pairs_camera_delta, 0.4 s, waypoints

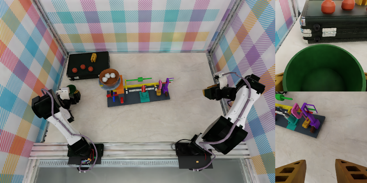R 361 -8 829, -54 -14 83, 82 -33 47, 36. L -448 1 1068, -1 -71 70, 100 -3 -2, 75. Camera 960, -1 -50 -87

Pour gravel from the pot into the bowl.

R: position x=+0 y=+0 z=+0 | L: position x=-2 y=+4 z=+5 rotation rx=+0.0 ry=-0.5 rz=+0.6 grip=-40
